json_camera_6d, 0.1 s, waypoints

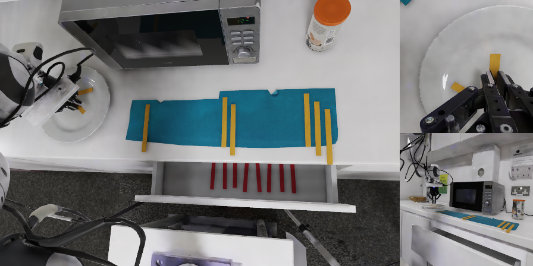R -358 -82 782, 22 22 95, -71 71 0, 11. Camera 714, -20 -21 -96
{"arm": {"position": [-0.358, -0.082, 0.782], "rotation": [0.674, 0.671, -0.310, -0.705, 0.709, 0.000], "gripper": 0.011}}

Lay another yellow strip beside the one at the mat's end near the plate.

{"arm": {"position": [-0.295, -0.043, 0.749], "rotation": [0.417, 0.862, -0.290, -0.887, 0.455, 0.077], "gripper": 0.000}}
